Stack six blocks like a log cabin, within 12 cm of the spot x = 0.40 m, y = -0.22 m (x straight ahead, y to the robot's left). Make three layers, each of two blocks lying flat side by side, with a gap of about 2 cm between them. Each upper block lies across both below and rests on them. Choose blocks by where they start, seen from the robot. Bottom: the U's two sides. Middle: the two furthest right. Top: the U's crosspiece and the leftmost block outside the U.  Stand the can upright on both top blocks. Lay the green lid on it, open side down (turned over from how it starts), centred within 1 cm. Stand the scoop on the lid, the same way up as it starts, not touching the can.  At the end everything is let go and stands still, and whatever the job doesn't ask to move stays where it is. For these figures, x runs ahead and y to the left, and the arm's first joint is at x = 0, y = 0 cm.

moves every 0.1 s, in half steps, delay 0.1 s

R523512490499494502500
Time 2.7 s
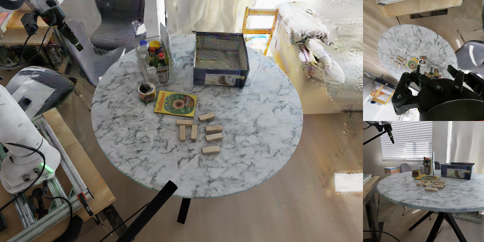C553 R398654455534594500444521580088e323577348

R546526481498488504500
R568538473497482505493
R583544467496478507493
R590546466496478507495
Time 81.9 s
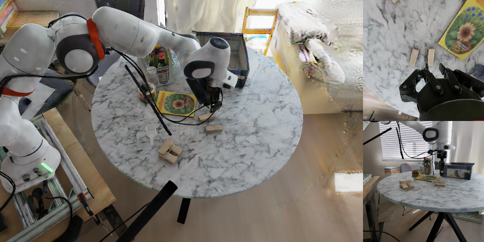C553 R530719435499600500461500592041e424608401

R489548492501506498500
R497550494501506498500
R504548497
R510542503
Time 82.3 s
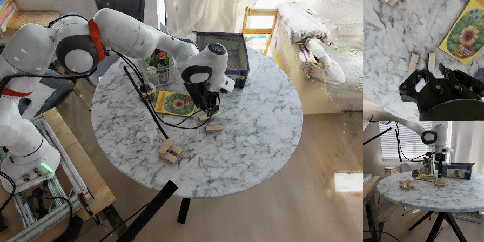C553 R527724433498600499462500592041e424608401

R515538506503504495500
R515534506503502495500
R512532506
R511528506
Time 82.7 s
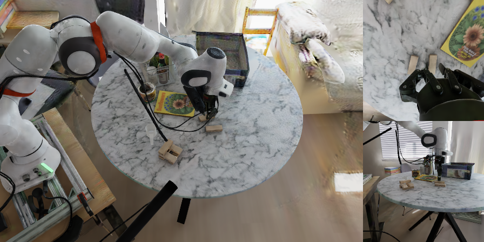C553 R527728433498600499462500593041e425610402

R509526505
R510526503
R510520503
R512518504
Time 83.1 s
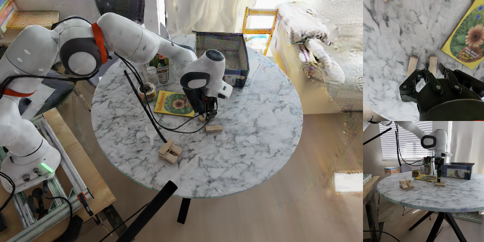C553 R526730433498600499462500593041e425610402

R513514505
R515512506
R515512506
R515512506
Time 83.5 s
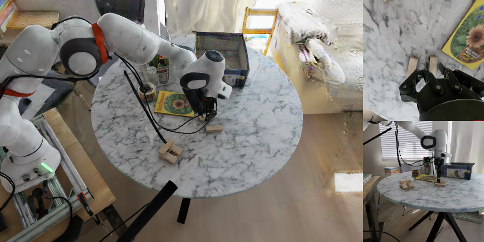C553 R526731433498600499462500593041e425610402

R512512504
R510508503
R508504502
R506500501
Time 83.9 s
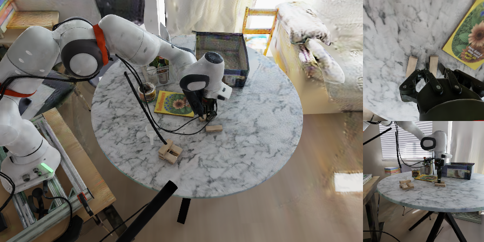C553 R527732433499600500463500593041e425611402

R505498503
R504498502
hold
hold
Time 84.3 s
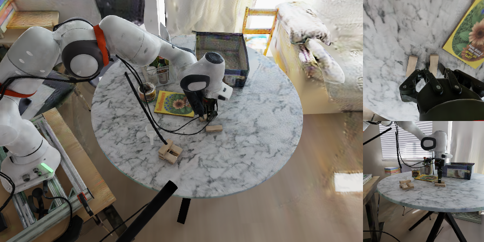C553 R528732433500600501463499593041e426612402

hold
hold
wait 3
R498498499499500502471
R498498499499500502471
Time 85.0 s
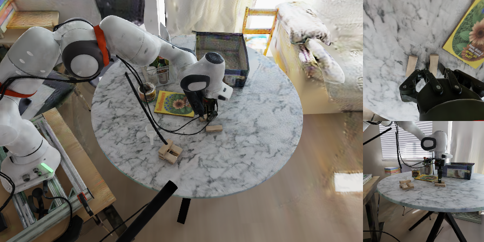C553 R528732433500600501463499593040e426612402

R498498499499500502474
R498500499499500502485
R498500499499500502488
R498500499500500500488
